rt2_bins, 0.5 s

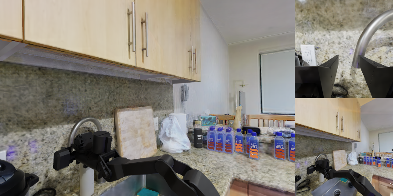R 704 202 253, 95 27 16, 28 -96 0, 40. Camera 41 410 445, 71 -71 0, -71 -71 -2

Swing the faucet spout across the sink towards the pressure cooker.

0 114 124 128 128 128 129 126
